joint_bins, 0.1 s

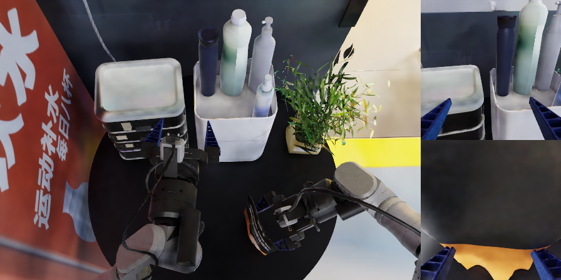R joints -55 -53 75 -64 37 -69 -30, 294 -114 99, -34 80 -50, 92 39 0, 89. L joints -24 20 -37 -128 -35 67 40, 495 70 347, 99 -7 -10, -7 -100 1, 103. Camera 154 7 1059, 39 1 -92, 1 -100 0

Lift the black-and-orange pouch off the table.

128 128 128 128 128 128 128 133 128 128 128 128 128 128 128 254
